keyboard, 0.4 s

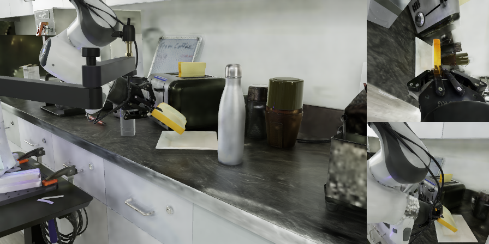R -76 215 953, 74 52 42, 59 -80 -5, 8. Camera 332, 0 25 97, 100 0 0

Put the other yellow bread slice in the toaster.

> x8
